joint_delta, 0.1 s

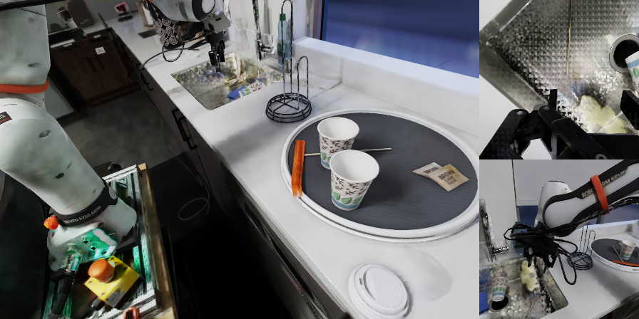R joints 26 30 16 -98 -3 136 76, 531 471 310, 4 19 -98, 58 79 17, 65. Camera 264 -495 676, 19 71 -67, 90 -40 -16

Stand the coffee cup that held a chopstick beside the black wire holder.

R533418454421426482592519
